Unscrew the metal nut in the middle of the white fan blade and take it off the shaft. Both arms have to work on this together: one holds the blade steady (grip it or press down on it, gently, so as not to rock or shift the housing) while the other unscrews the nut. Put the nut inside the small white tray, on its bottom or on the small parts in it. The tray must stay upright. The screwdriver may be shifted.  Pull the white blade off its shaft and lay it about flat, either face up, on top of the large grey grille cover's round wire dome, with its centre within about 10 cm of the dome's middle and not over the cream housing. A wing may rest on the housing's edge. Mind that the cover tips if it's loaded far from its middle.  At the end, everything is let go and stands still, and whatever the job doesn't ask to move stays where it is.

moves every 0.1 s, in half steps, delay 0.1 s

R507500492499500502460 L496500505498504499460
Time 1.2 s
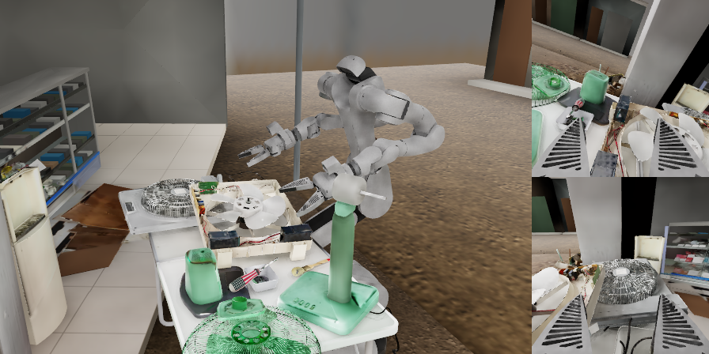C520 R473663760412536468466501594119e633621797 L517663640412536469457468584120e666622709

R515500482497500501460 L493500508496510499460
R526502476495498502460 L484500515494522500460e523514427
R533500469493496506460 L476500523491532501462e528518402
R538502467491496507464 L469502533487538501471
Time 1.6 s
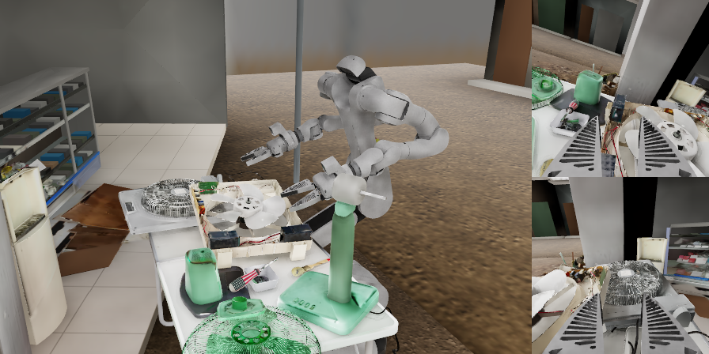C520 R477663755412532465465505593044e635616797 L515662642409535479468472591045e668625700

R538502465488494508488 L465500538487540501493
R538502467486492510500 L465500536485538501500
R537502463481490510500 L463500536484538503500
R537500463474488507500 L466502534485540501500e484522392
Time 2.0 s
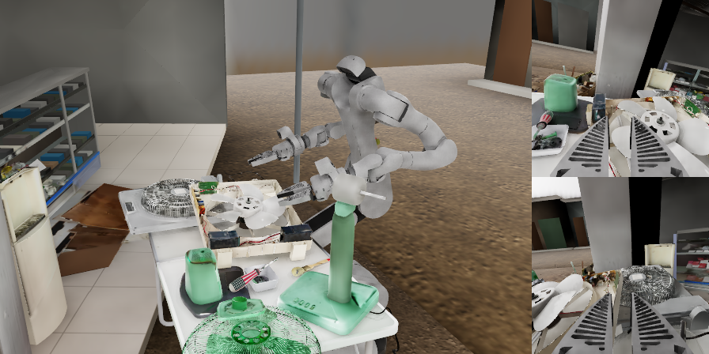C520 R485663747412522458459511591030e637611799 L509663650406533501494481598037e668630682

R537500463470486506500 L466498530483540500500e478518387
R535498464469482503500 L467498531483540500500
R533496463466482500500 L470500529484538498500
R533496463465482496500 L471500528484538496500
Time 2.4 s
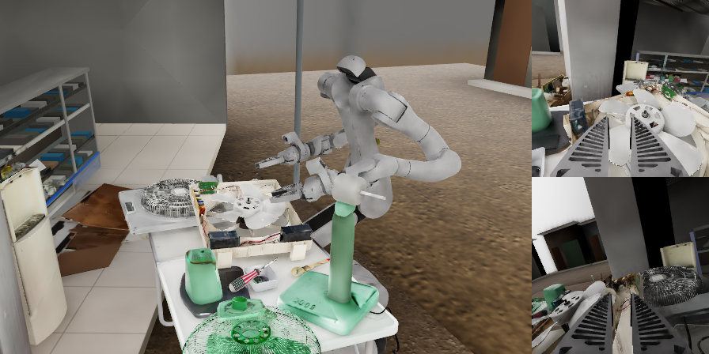C520 R492662740418509444449531580030e636613802 L503663656409535523521492597037e662633661

R533498463467480492500 L471498526484538496500
R533498461468480488500 L473498522484538496500
R533500461469480484500 L473498522483538494500
R536502460473478481500 L473498522484538492500
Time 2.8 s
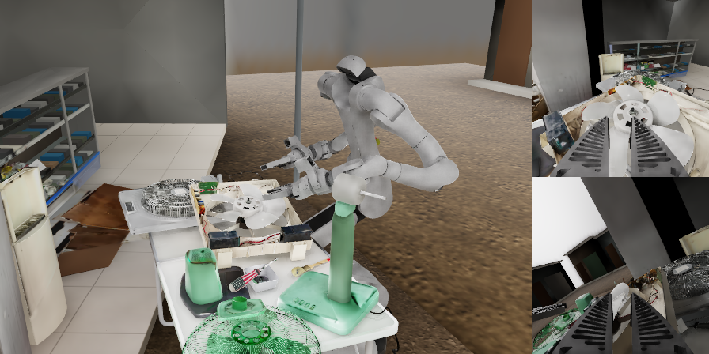C520 R499661732426501433443553563030e633617808 L498664662419541542546500589037e650632641

R536502460473478480500 L475498521484538492500
R536502460475478476500 L475498516483538494500
R536504460478478473500 L476496514483538494500
R536502456483478472500 L474492512482538496500
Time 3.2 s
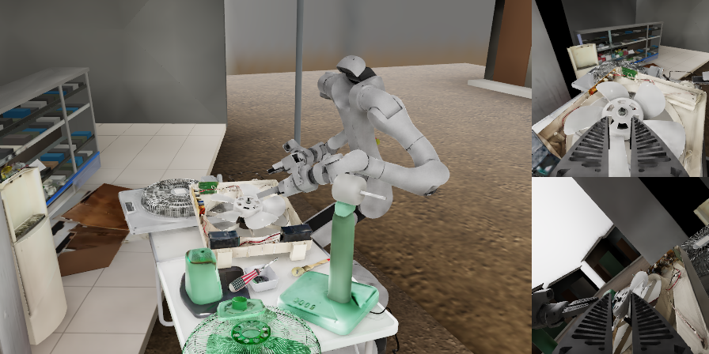C520 R506662725437499423446572543030e630618814 L495665667436551558569504573037e634625623

R536504456486478469500 L475490510481536495500
R535506457491480467500 L474488507477536498500
R536508456496480464500 L473484503477534500500
R536508456500482464500 L473484499474534501500e410420456
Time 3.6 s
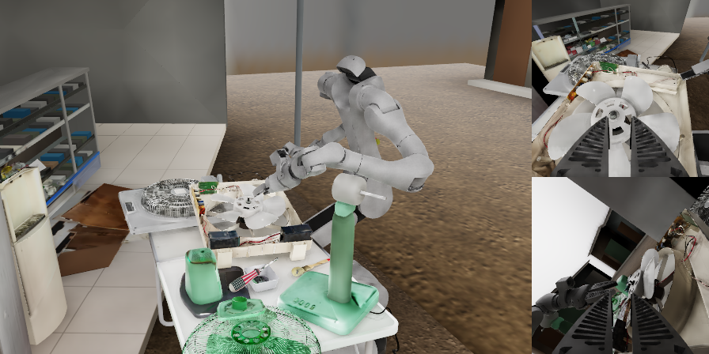C520 R512663716448507415460586531030e626619821 L492666672456561566586507551037e615614611

R536510456505484463500 L471482498473532503500e411428465
R529512457510488467500 L469474493470530506500
R526512458512490473500 L467474496469530508500
R520510463511492476500 L467474503470528506500
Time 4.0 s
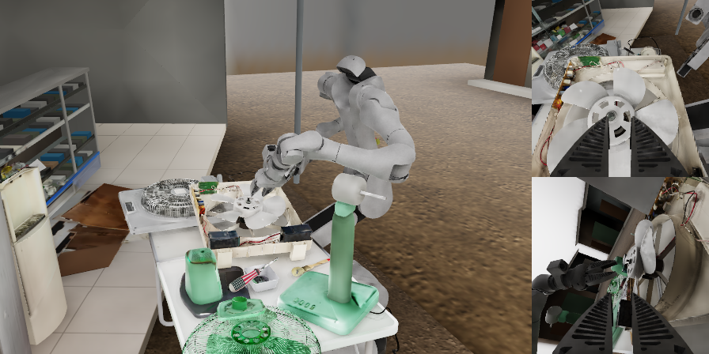C520 R518666708458524412480592534030e622622824 L490668673471574561595514528037e598604606

R516510468510494478500 L470476506470528506500e422464492
R511512470511496483500 L472476507469526508500e428450493
R509512469507496486500 L471472498467526509500
R505512474504496489500e474534497 L476476502468526507500
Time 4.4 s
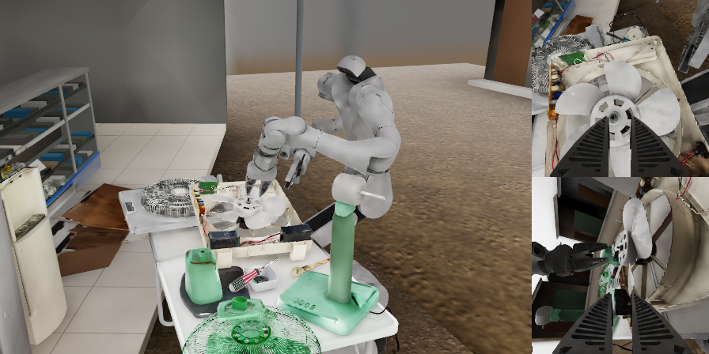C520 R520670703465536413492591541030e618628823 L488668675482585549598517506037e584597605

R504512478505498493500 L474474501469524508500
R500508487 L475470499480514508500
R495504492 L478472501478514507500
R495506490501500498500 L489488500476516502500e451430512
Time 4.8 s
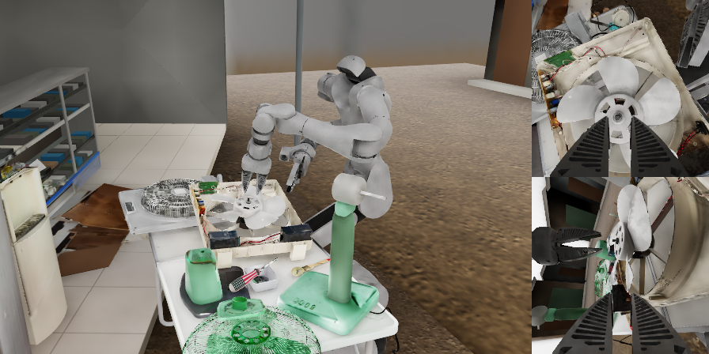C520 R521672700467538414494590542030e615632822 L487668675487592536598518490037e573586606

R496510492 L481478499477516504500
R496506492 L475474499479514505500
R496508492 L485486501476516502500
R495508496 L485484501480512501500
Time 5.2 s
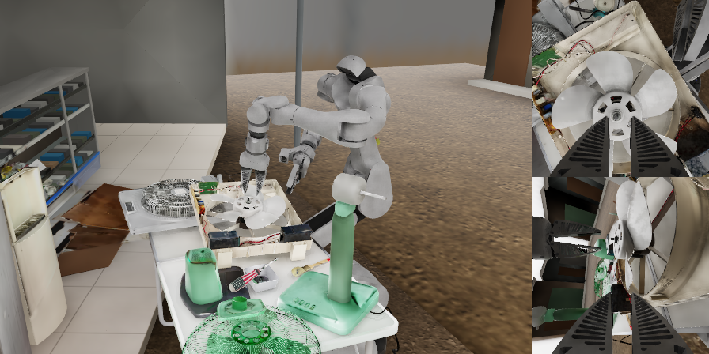C520 R521673698468539414495590543030e615634821 L486667676491597522596514476037e564575609

R494508498 L483482500486508503500
R495506496 L489488500489506500500
R494502498 L494494500494504500500e484470515
R496502500 L493492502
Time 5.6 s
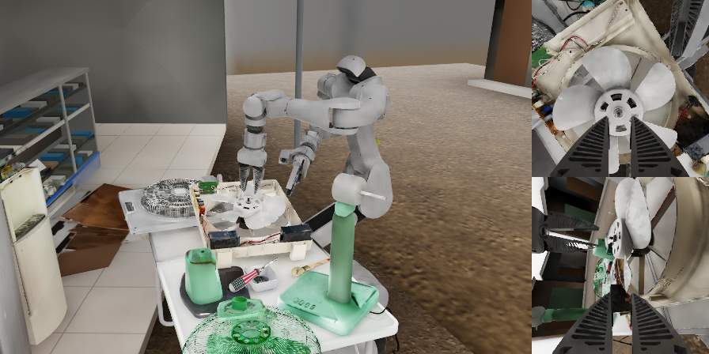C520 R521674697468539414495590543030e614635821 L484666676492599515595512471037e558568613

R497502501 L493492502
R497502501 L497498501
hold
hold
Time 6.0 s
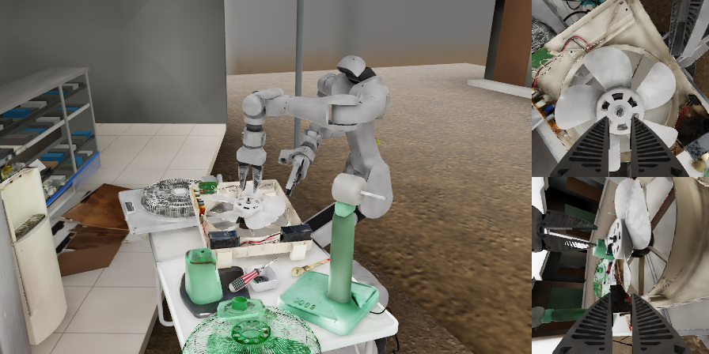C520 R520675697467539414495590543030e614635820 L484665676492598515595513471037e558567613

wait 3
R497504497 L499504502499506502500
R495508492 L499508502497514503500
R490514486 L499512502496526505500
R488518485 L499516502496536505500e498478506
R487518484499500502500 L500518500496540505500e497474509
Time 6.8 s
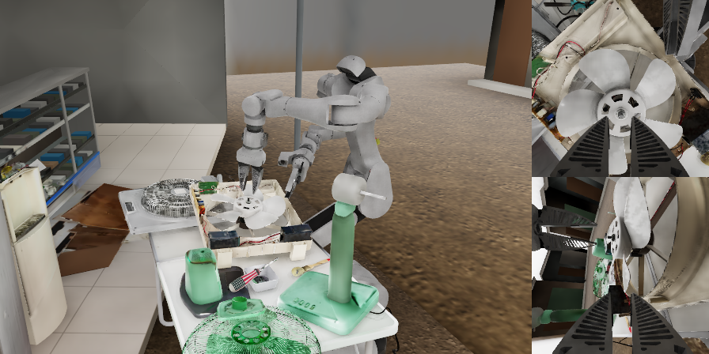C520 R520677695468539414496590543030e613637819 L485669676492599515588513455037e557566613

R485516482 L490504503497540509500
R486512480 L492508504497540509500
R487512483499498502500 L499514502495540507500
R487510483 L499516502495540507500e489478513
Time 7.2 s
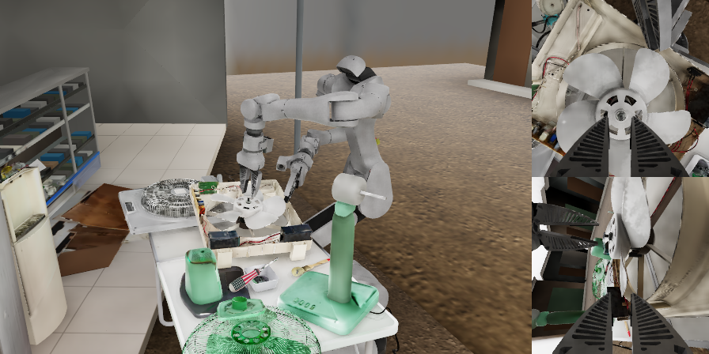C520 R518680691468538413495591542030e610641816 L483670677491598515571517432037e556563615

R492508482 L499516502495542507500e486472516
R494508483 L489500500495542509500
R493508485 L493504502495542507500
R492508486 L497510501495540507500
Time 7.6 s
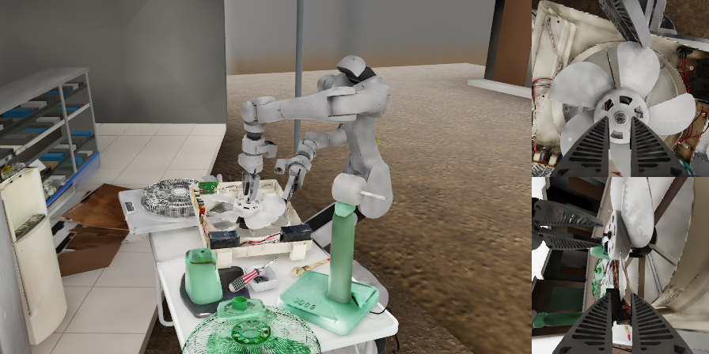C520 R516682688468538413494591542030e608644814 L483673677491598515548517414037e554561617

R492506486 L502512501495540507500e486484514
R492506486 L502512501495540507500e486482516
R493504489 L494500500495538507500
R496504494 L497500501497524503500
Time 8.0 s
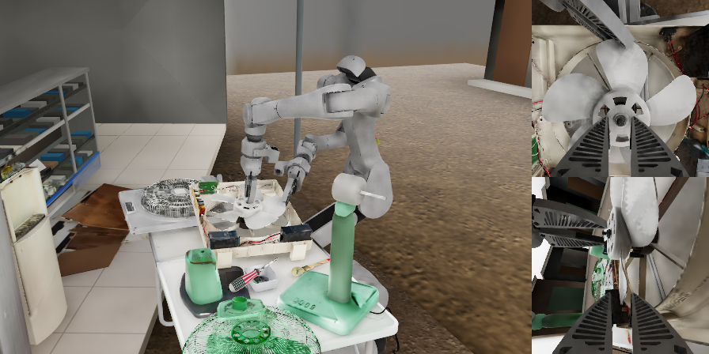C520 R515683685468538413494591542030e607646812 L483675678490598515522517404037e552559619

R496504494 L498504499499514502500
R494504493 L498506499499512504500
R494502493 L500508500499508502500e495492507
R494502493 L499506502e495490509
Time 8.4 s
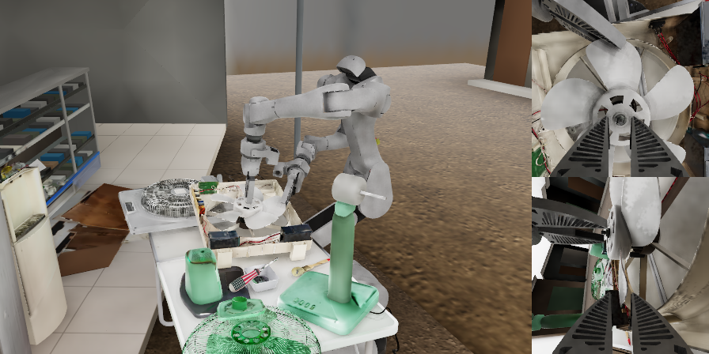C520 R515684684468538413494591542030e606647810 L483676678491598516514517402037e551559620

R496502494 L494500498
R495502496 L494502498
R496502499 L499504497
hold
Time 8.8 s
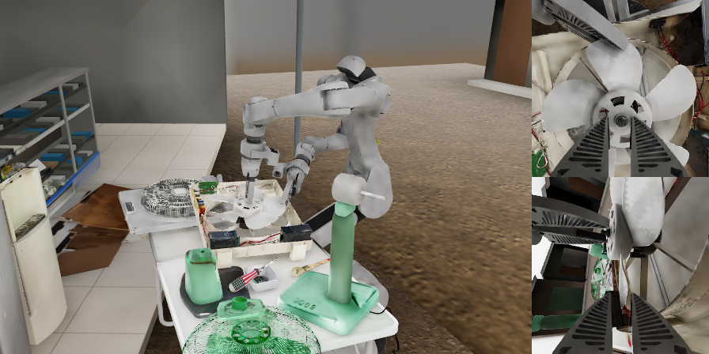C520 R514684683468538413494591542030e606647810 L483676678490598515514517402037e550558621

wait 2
R498500499500500500495 L499502497497500501495
R500500500500500500495 L498502499498500499495
R500500500500500500489 L498500499500500500489
R500500500500500500489 L501500498500500500489
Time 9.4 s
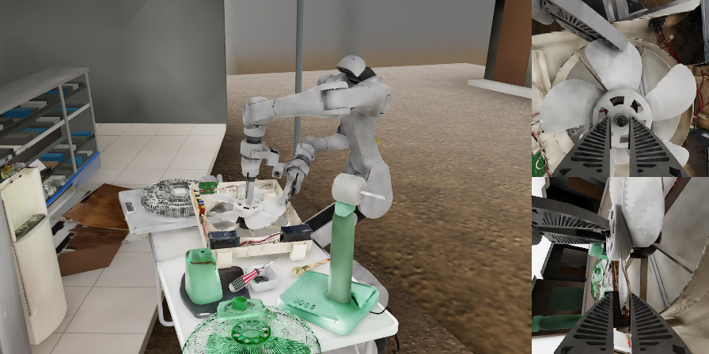C520 R514684683468538413494591542021e606648810 L482676678490598515514516402027e550558621

R500500500500500500489 L502500501500500500489
R500500500500500500492 L501498503500500500489
R500500500500500500494 L501498503500500500495
R500500500500500500495 L500500504500500500495
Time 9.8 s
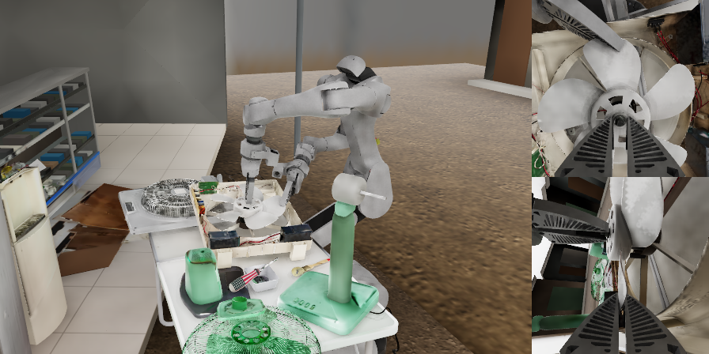C520 R514684683468538413494591542006e606648810 L482677677490598514514516402022e550558621

R500500500500500500495 L500500504500500500495
R500500500500500500495 L501498503500500500505
R500500500500500500505 L501498503503492499500
L501498503503482497500
